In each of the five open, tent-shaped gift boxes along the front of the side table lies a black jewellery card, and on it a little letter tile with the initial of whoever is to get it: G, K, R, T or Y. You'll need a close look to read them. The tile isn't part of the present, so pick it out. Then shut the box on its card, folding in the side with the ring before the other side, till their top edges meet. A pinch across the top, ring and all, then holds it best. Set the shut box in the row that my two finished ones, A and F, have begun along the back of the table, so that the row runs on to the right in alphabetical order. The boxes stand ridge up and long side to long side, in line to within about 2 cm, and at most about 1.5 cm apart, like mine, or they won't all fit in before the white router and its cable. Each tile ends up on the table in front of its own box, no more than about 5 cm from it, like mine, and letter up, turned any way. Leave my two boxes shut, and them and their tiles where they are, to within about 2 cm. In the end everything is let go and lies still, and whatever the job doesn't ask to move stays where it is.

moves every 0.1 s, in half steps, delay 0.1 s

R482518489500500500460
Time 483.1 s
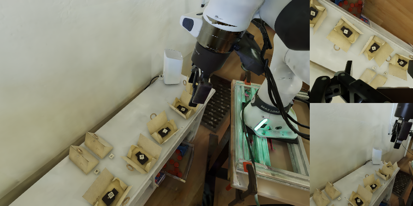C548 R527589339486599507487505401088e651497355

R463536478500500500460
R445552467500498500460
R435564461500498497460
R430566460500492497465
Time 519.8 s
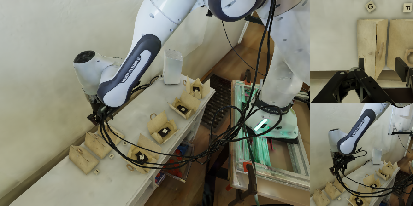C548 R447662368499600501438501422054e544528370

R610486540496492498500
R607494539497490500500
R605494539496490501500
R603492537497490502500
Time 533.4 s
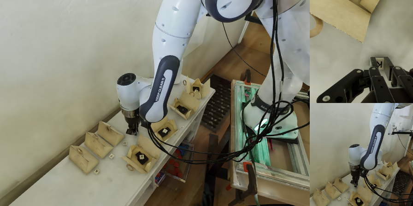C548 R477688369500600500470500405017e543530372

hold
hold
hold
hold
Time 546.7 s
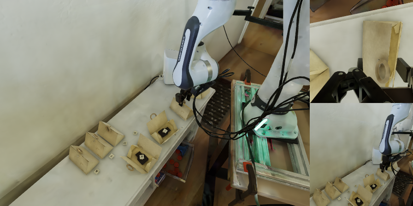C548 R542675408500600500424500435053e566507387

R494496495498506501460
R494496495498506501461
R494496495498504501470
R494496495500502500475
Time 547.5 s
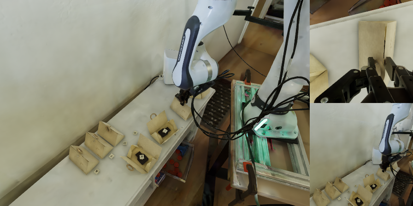C548 R541674407500600500422500437024e566507386

R501500504
hold
hold
hold
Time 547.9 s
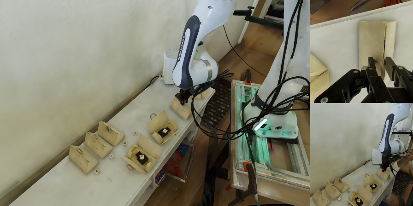C548 R541674407500600500422500437024e566507386

hold
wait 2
R500456500
R500412500
R496370498
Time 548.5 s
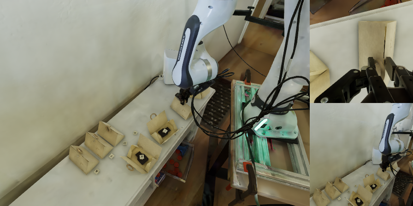C548 R541673408501600500423501437024e568505384

R495342484500496503490
R482350466498496504490e701408474
R473368455495496504490e692430508
R453402455495496504490e631456511
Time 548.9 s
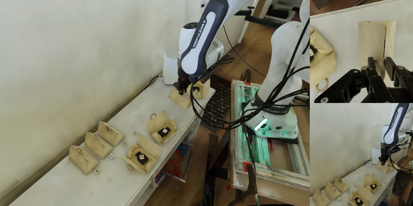C548 R538656410502600502425503434024e582495373

R434430462496498505490
R421464469498496504490
R411490475
R405506477503494498490
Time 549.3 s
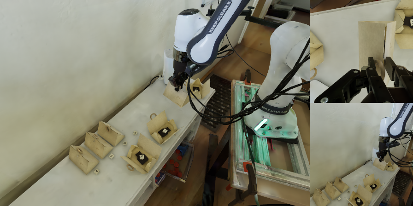C548 R529644403499600498426498432024e596490374

R399516479503496498490e403526458
R398522482505494496490e396532456
R395526484505492496490
R397524490505492496490
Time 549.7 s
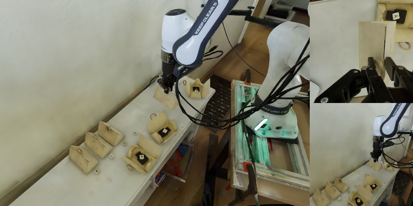C548 R516643398498600498428497431024e588492370

R398524494505492496490
R397524493503492498490
R396524488503492498490
R395526484502490496490
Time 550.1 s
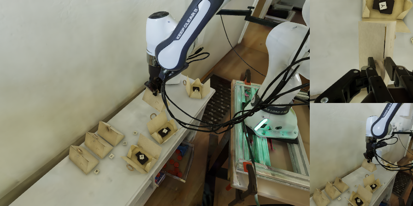C548 R502644395499600499429499429024e579496365

R396528481502490496490
R393528481500492497490
R393530481502492499490
R394532480502492499490
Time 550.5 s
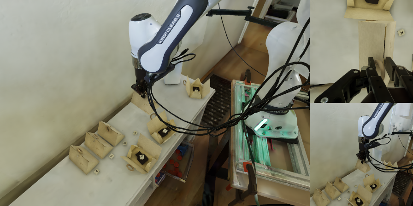C548 R488644391499600500432499426024e571500362

R396532481502492499490
R394534480500492497490
R394536480499494498490
R397552480499494498490
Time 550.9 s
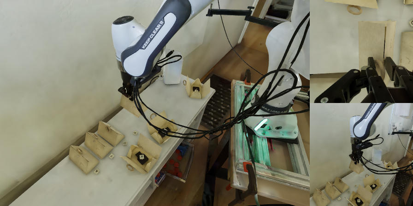C548 R475644388499600501436500423024e563506359

R404566482
R422592486499496498490
R438610491499496498490
R458618497e428586517
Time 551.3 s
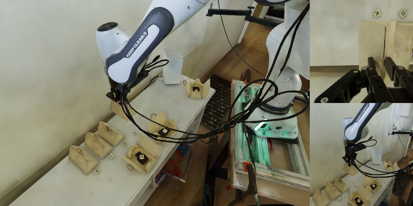C548 R463649385500600501438501422024e555513357

R470612500e437578520
R475598504
R481572504
R481562502
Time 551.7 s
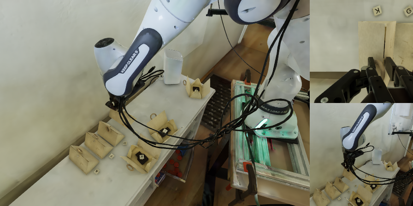C548 R461661384502600501438502421024e548521358

R484554499
R486554498
R487552500
R487552500
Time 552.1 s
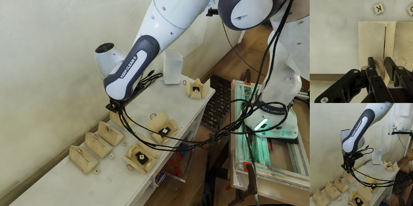C548 R461665385502600502439502421024e546524358

R487552500
R489550498
R489550498495498504490
R489544498495498504490
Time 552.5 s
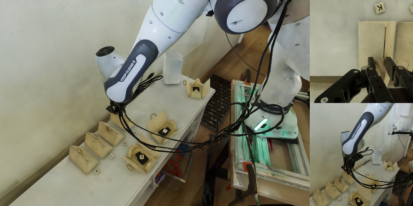C548 R460668385502600502438503421024e545527359

R489538498495498504490
R489532498
R490530497
R492526499
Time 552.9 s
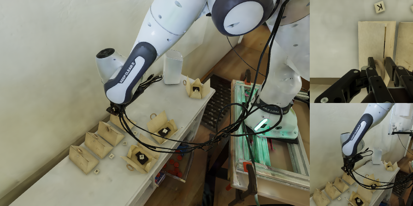C548 R460671384501600501439502421024e544528359

R496520501
R497510500
hold
R499496498
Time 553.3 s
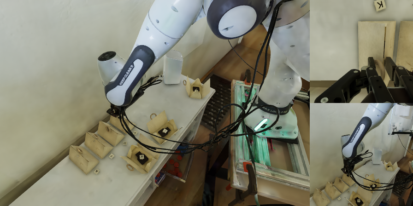C548 R459674385500600500439500421024e542530360

R500494497
R502496499
R504496499
R504496499
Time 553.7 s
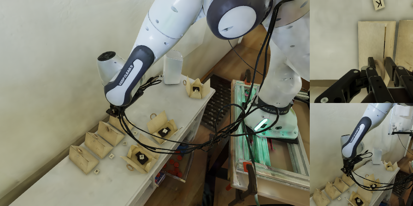C548 R458674385500600500439500421024e542531360

R504496499
R504496499
R504496499
R504496499
R504496499500500500529
R504496499500500500529
R504466499500500500529
R504438499500500500522
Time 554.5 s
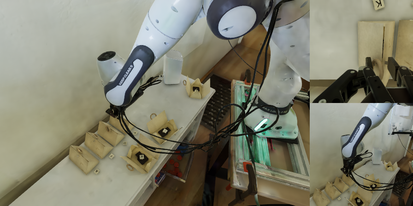C548 R458674385500600500439500421036e543530360

R517428480502500499513
R531428459500498497505
R547448437502492496500
R556468425504486495500
